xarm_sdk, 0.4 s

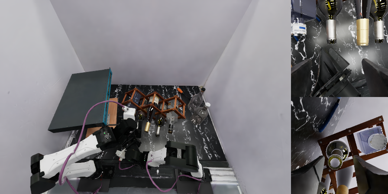R 219 99 81, 85 43 -31, 10 45 89, 53. L 209 88 210, 73 -26 -63, -22 -96 15, 86. Camera -83 27 875, 63 -1 -78, 2 -100 3
right.set_servo_cartesian([218.7, 99.2, 80.8, 109.3, 19.5, 123.9])
right.set_gripper_position(510)
left.set_servo_cartesian([208.6, 88.1, 209.8, 166.8, -49.5, -2.9])
left.set_gripper_position(832)

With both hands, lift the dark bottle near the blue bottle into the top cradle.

right.set_servo_cartesian([218.3, 95.5, 73.7, 111.5, 21.2, 124.6])
right.set_gripper_position(513)
left.set_servo_cartesian([208.4, 88.2, 209.5, 166.8, -49.5, -2.8])
left.set_gripper_position(826)
